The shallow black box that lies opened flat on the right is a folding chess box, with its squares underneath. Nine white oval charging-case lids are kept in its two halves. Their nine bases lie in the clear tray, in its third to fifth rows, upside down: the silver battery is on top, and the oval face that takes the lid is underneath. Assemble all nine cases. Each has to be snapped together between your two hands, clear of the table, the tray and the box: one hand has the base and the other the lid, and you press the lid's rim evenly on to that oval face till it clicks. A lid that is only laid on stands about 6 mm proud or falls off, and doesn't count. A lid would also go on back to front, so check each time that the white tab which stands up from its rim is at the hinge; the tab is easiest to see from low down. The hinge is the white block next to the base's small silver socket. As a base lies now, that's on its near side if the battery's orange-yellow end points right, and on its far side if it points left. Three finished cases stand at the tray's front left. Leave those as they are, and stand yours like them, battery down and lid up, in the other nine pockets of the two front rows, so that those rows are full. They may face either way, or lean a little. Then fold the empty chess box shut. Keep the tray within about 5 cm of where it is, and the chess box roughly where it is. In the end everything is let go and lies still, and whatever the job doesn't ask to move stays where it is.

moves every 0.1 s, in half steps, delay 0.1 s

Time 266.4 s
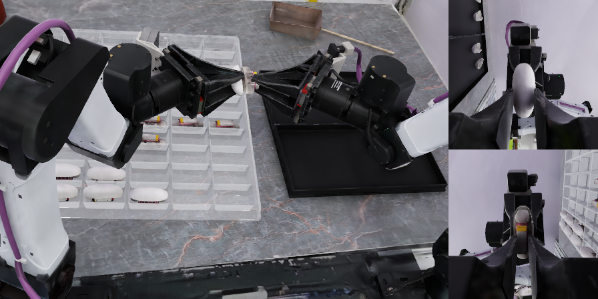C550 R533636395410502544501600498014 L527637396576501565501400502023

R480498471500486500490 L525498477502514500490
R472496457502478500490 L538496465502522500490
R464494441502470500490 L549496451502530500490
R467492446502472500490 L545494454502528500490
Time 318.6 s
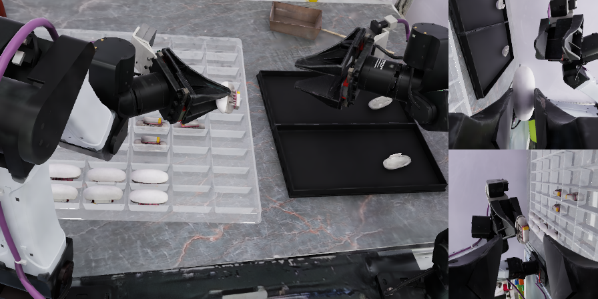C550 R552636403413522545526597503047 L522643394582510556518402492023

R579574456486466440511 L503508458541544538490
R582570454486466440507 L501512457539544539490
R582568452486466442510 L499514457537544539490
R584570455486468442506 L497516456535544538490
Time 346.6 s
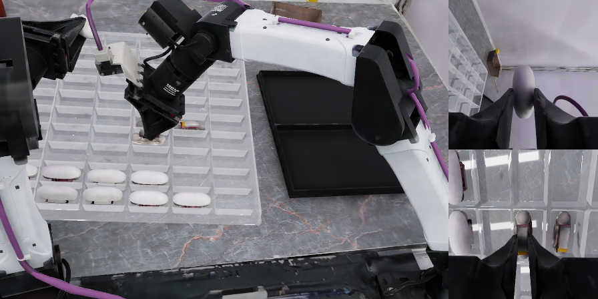C550 R492670390447584489494509599013 L460637416518502598499400502023

R503446515499508504490
R503454513492512507490 L502500500
R507448514483522515490 L504500499
R506422518476530524490 L506500499
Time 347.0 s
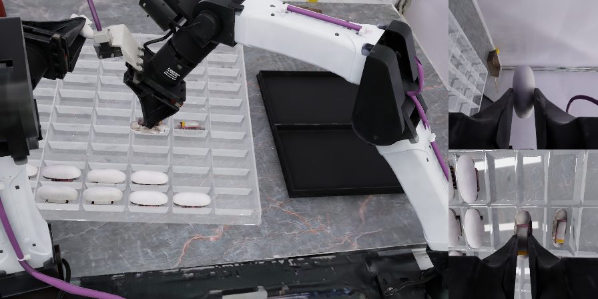C550 R491662389446583488495511599013 L460637416518502598499400502023

R517414524473536531490 L509498498
R527410535474542537490 L509496498500502500490
R532416540474544544490 L511496498
R530426543476544546490 L517492498502504500490
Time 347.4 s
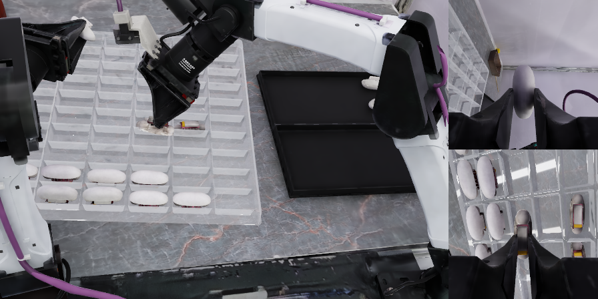C550 R497657387440578482509529595013 L461638416518503598499400503023

R524434542477542548490 L521490496502506500490
R521438543477540548490 L526490495502508500490
R523436544479540549490 L534488493504510501490
R525432544479540551490 L539486490504512501490
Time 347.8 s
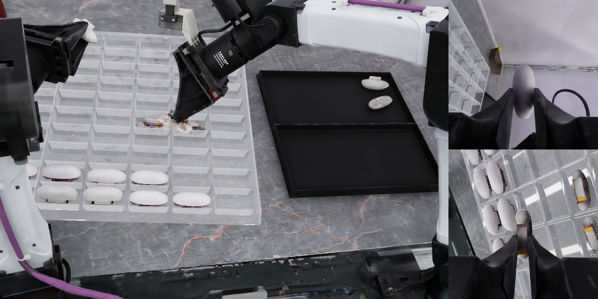C550 R505654388427566483524548585013 L462639416519504598499400504023

R527430545481542551490 L552484487504514501490
R528428543481542549490 L561478483506518501490
R530428543481542549490 L570474480508520502490
R531428544481542549490 L575472477508522502490
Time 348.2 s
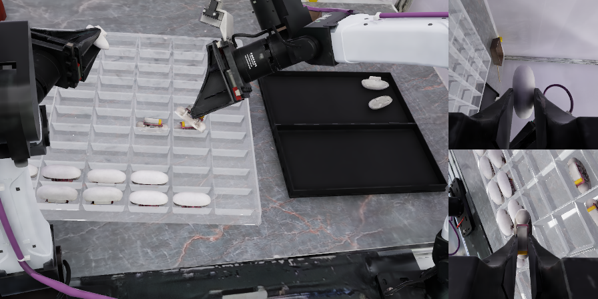C550 R511652389417554488531563571013 L467640415524505597498400506023

R535430545482542547490 L579472476508522502490
R539428545482542547490 L581474475508524502490
R540428543482542547490 L586474474508526502490
R544428542484544546490 L588476472506526501490
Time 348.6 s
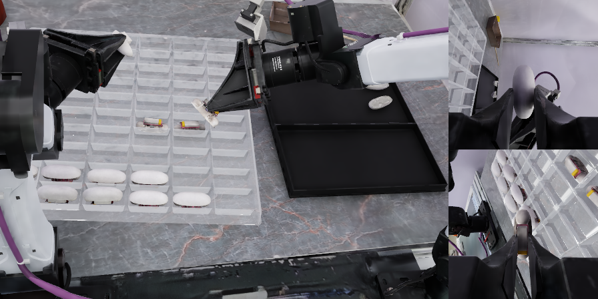C550 R518649391408539498533580550013 L479639411536504593499400505023

R546428543484544546490 L594476471506528499490
R548426541484544546490 L597476468506528499490
R550426544484544544490 L599476468506528499490
R552430544485546542490 L597476468506528499490
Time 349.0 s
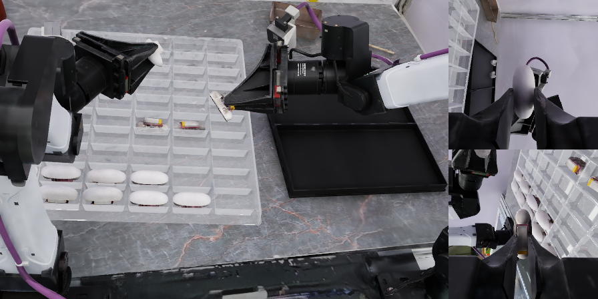C550 R524646392404527510528592529013 L493638407549504587500400505023

R540436543494538536490 L573476475506522499490
R540438541495540534490 L570474478506520499490
R542438542495542534490 L574472479508522500490
R543446538496538530490 L569470482508520500490
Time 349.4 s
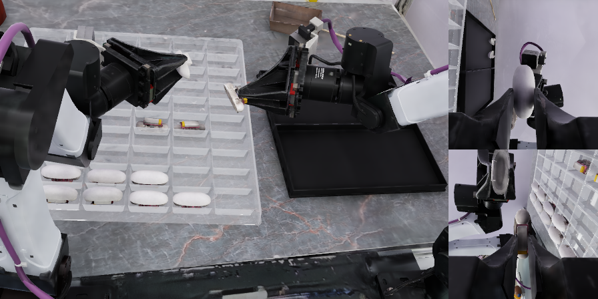C550 R528642393403518518521597514013 L503639404558505581500400506023

R543446540496540530490 L571468485509520498490
R539446539498538528490 L561466491509518498490
R537450535498536526490 L561468493509518498490
R536452534503534523490 L552472497507516497490
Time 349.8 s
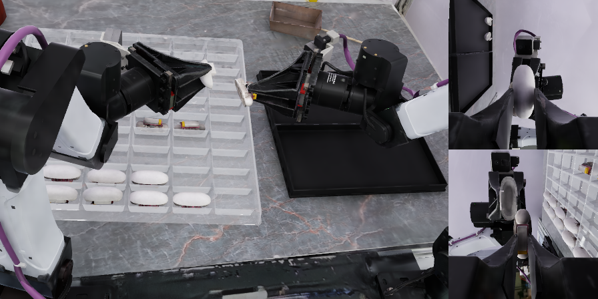C550 R533640394405513529513599499013 L514638399568504573501400505023

R526452532506532522490 L546478498506514499490
R519458527508530518490 L539480498506514499490
R513460523509526516490 L537478498507514497490
R510466519511522515490 L533482499507510497490
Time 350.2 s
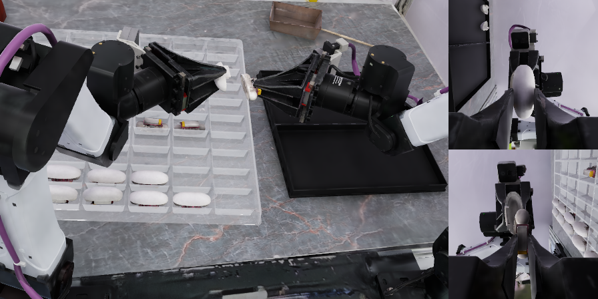C550 R534639395407510536508599492013 L520637398572504569501400505023

R505470513514520511490 L529484498507508497490
R506474511516518512490 L525482499507506497490
R507478514516516510490 L522480501509504498490
R509480516516516510490 L520480502509502496490
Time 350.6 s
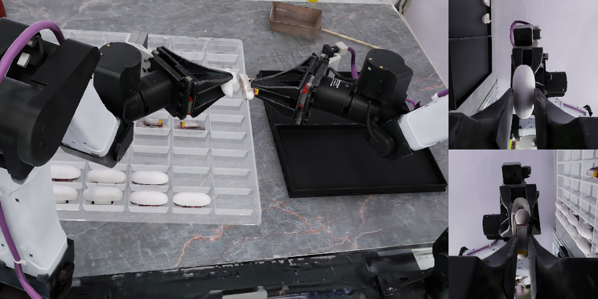C550 R533638394408509538506599491013 L522639397575506566502400506023

R508484518515516507490 L520480502511502496490
R509488516513516507490 L518478504511500496490
R511492517511516506490 L513476505511500496490
R512492519511516506490 L511474506511498496490
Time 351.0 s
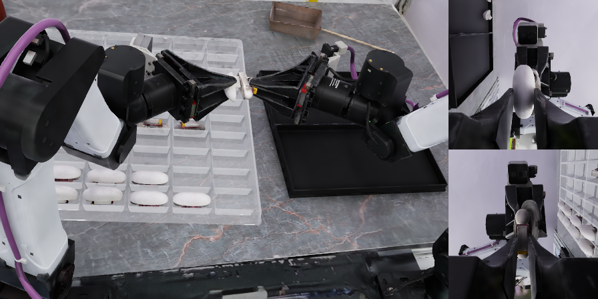C550 R532637394408507538505600493013 L524640396576506565502400507023

R512490519511516506490 L509474506511498496490
R512488519511514506490 L509476506511498496490
R512488519511514506490 L509476506509500496490
R512488519511514504490 L507478506509500498490
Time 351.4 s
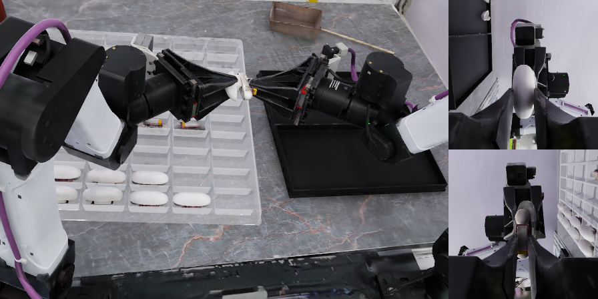C550 R532638394408507540504600493013 L525640396576505565502400505023

R509486516511510504490 L505482505507500497490
R508484512509508504490 L503484507
R505488507507504504490 L502488502
R503494503 L500496502
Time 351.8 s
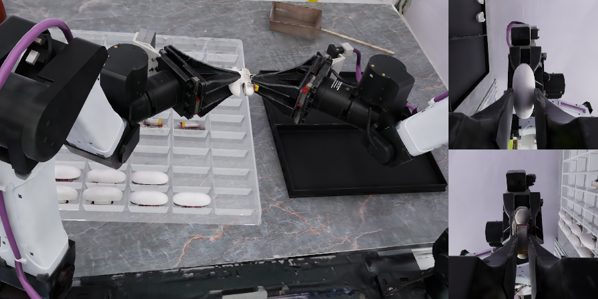C550 R533637396410504544502600496013 L525637397576502565501400502023

hold
hold
hold
R500504498
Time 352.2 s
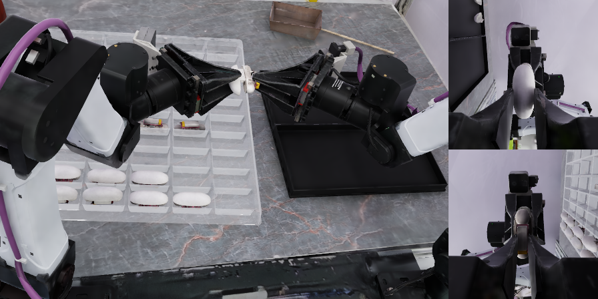C550 R533636396411502545501600498013 L525637397576501565501400501023

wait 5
R497502497 L502500498
R495504497
R495502497 L504500499
R495502497 L507500497
R493502494 L509500496
R490502492498496500490 L511500494
R486502487 L514500493500504500490
R483502484500494500490 L514500491
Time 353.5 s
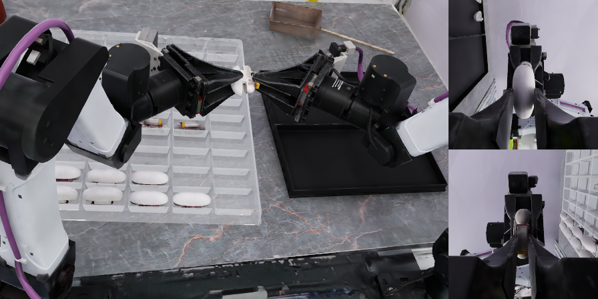C550 R533636396411502545501600498013 L526637396576501565501400501023

R479500475500490500490 L519498486500508500490
R474500468500486500490 L527498479500512500490
R465498452500478500490 L538496465500520500490
R457494435502468500490 L551494454500528500490
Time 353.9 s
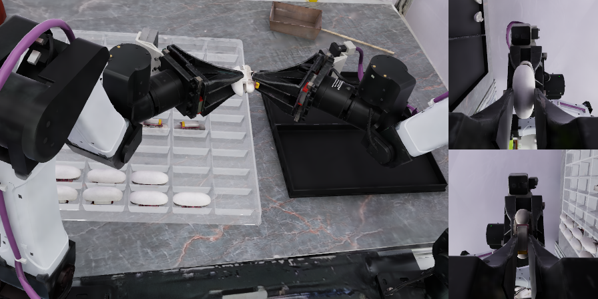C550 R533636396411502546501600498013 L526637397576501565501400502023

R456496437502470500490 L551494454500528500490
R458494438502470500490 L549494455500528500490
R467496454500478500490 L536494467500520500490
R473498465500484500490 L527496477500512500490
R478500471500486500490 L522496482500510500490
R482500478498490500490 L517498487500506500490
R485502484498494500490 L512498492500504500490
R488502489498496500490 L507500495500502500490
R491502494498498500490 L502500498500498500490
R493502494 L502500500
R495504497498500500490 L500500502
R498504502498502500490 L495500503500496500490
R496504499 L497500503
R497504497 L497500503
R495504497 L498500502
R495504495498498500490 L500500500500500500490
R493502494
R493502492 L503500497
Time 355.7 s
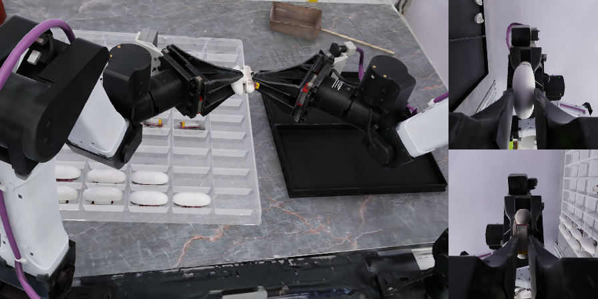C550 R534636396411502546502600498013 L526637397575502566501400502023

R493502492
R493502492
R493500492
R493500492
R493500494 L503500497
R495500495 L503500497
R495500497 L503500497
R497500497 L503500495
R497500497 L503500495
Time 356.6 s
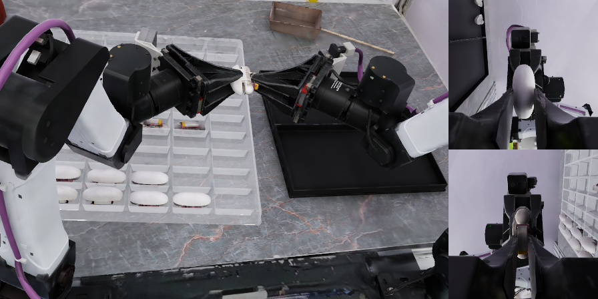C550 R533636396411502546502600498013 L526637397575502567501400502023

L503500495
L503500497
L503500497
L503500497
L503500497
L501500496
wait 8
R493498492504494501490 L508498491496506499490
R487496483508490502490 L516498485494510499490
R484496480510488502490 L520496482492512498490
R483492476514486503490 L523494480490512498490
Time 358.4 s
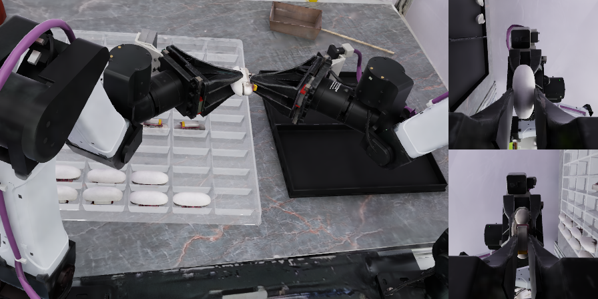C550 R532637396411503545502600497013 L526638397575503566501400503023

R483488474510486502490 L523490478498514498490
R480486469506482501490 L528488473504518499490
R477484464500480500490 L533488470511520498490
R474484460494478501490 L538488465516524499490
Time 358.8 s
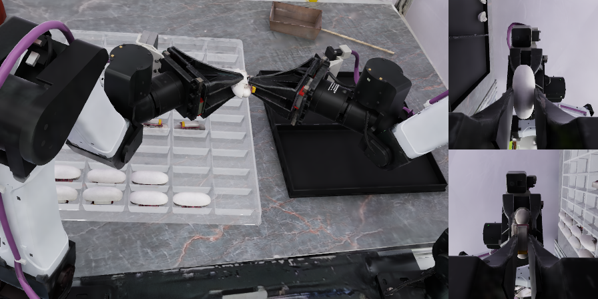C550 R532637395411503545502600497013 L526638396575504566502400504023

R471482453496474501490 L543486460515526497490
R468482448498472502490 L548484457515528497490
R466482448503472503490 L546484457511528498490
R468482450507472504490 L546482459505528497490
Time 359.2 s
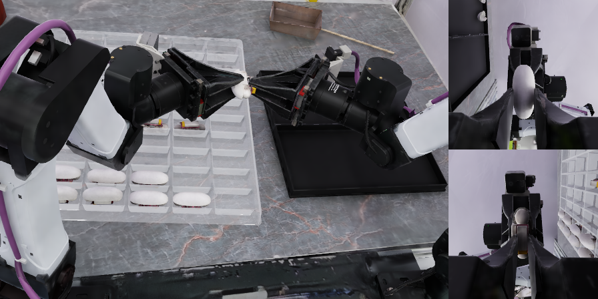C550 R532638395411505545503600495013 L527638396575503566501400504023

R477482464507480504490 L533484470505520497490
R483484476507486504490 L523486480504514499490
R485484483507488504490 L519486486504510499490
R492486490505492503490 L512488490504508499490
R495486495505496503490 L507488495504504499490
R498488500505498503490 L504488499504502499490
R501488504505500503490 L500488502504500499490
R501488506506502501490 L499488504
R504490509506502501490 L496490507504498499490
R507490514506504501490 L492490509504496499490
R508490512506504501490 L492490509
R506490511506504501490 L492490507
R506490510506502501490 L494490507
R506488510506502501490 L495490505
R505488507506502501490 L497490505504498499490
R503488507505500503490 L497488503
R505488507505500503490 L497488503
R505488507506502501490 L497488503
R505488507506502501490 L497490503
R503488507505500503490 L497490503
R503488507505500503490 L497490503
R503490507506502501490 L497490503
R503490507 L497490503
R503490507 L497492505
